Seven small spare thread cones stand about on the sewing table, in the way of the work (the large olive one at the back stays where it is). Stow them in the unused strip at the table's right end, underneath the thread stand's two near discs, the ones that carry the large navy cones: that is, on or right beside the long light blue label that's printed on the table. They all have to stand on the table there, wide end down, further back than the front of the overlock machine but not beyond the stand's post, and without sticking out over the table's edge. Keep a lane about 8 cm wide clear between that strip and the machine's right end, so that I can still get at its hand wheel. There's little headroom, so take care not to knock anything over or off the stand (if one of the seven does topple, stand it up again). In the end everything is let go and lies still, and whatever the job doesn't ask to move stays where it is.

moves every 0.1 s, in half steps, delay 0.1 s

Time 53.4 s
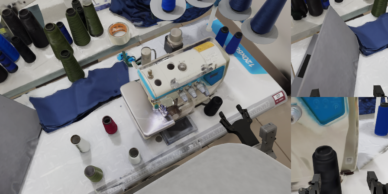C566 R573701328463508593593500537064e614640212 L387648263495561579600499508072e437648163

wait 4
R484498497500498500500
R467500491500496500500
R462504502
R464506516502498501500
R468502534
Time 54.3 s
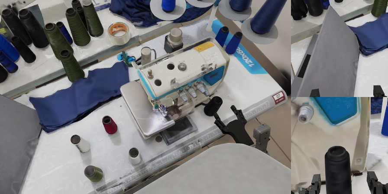C566 R566701328461507592592500539064e612642213 L387648263495561579600499508072e437648163

R477508544
R486506538
R492504527
R497504512498500499460
R500504504498500499460
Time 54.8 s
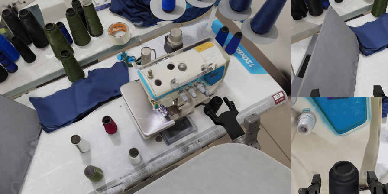C566 R562702336461507592592500539045e610647217 L387648263495561579600499508072e437648163

R500502500498500499469
R500502500500500500483
R500502500500500500483
R500502500500500500483
R500490500
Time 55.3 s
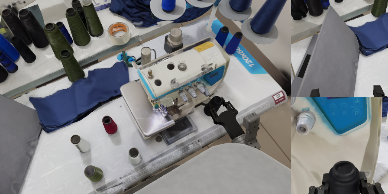C566 R562702336461507592592500539038e610647217 L387648263495561579600499508072e437648163

R500478500
R502480501
R502492501
hold
hold
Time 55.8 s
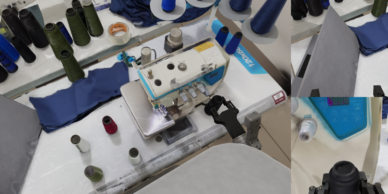C566 R562699336461507592592500539038e612646217 L387648263495561579600499508072e437648163

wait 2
R518494509
R537490515
R562486532
R579484542501502498490
R585490558
R580496569499502497490
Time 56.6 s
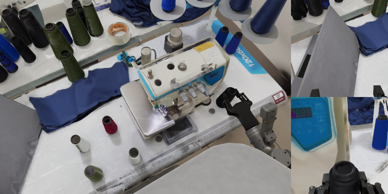C566 R578696345462507592593501538038e618645223 L387648263495561579600499508072e437648163

R573496593e513524557
R566498607501502498490e504534571
R562496621502506501490
R555498626
R547502620503502499490
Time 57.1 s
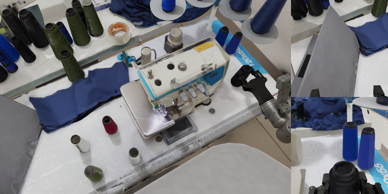C566 R594696372464507593593501536038e620651240 L387648263495561579600499508072e437648163

R541504613
R531510597500504500490
R527508586
R520510569
R518506560
